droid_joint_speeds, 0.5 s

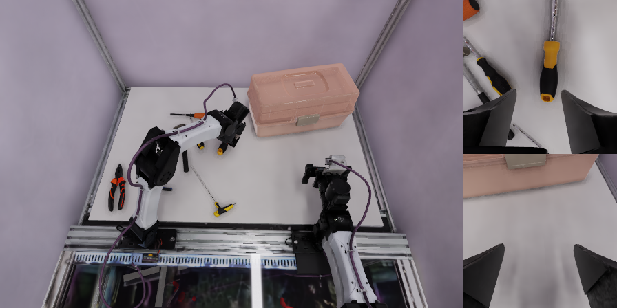R joints 0 15 0 3 3 -1, 249 -314 115, 98 -6 -18, -5 -100 3, 92. L joints -40 119 93 -38 -22 -8, 398 51 87, 57 3 -82, -36 -89 -28, 62. Camera -205 -8 944, 52 2 -85, 3 -100 -1

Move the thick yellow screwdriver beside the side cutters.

[0.00, 0.00, 0.00, 0.00, 0.00, 0.00, 0.00, -0.01, 0.10, 0.15, -0.09, 0.00, 0.03, 0.33]
